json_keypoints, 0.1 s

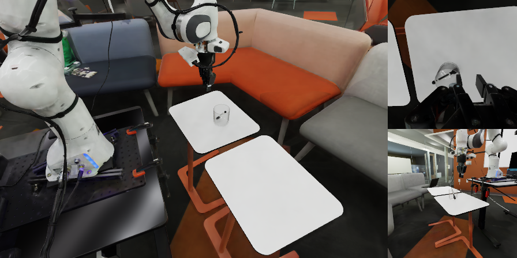R 510 175 210, -4 -4 -100, -2 100 -3, 30. Camera 221 -552 703, 20 69 -70, 94 -34 -7
{"arm": {"points": [514.2, 179.2, 329.4, 510.5, 150.1, 210.4, 509.4, 199.7, 208.7]}}

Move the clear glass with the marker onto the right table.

{"arm": {"points": [545.1, 179.4, 295.8, 544.1, 149.4, 177.0, 543.0, 199.1, 174.9]}}
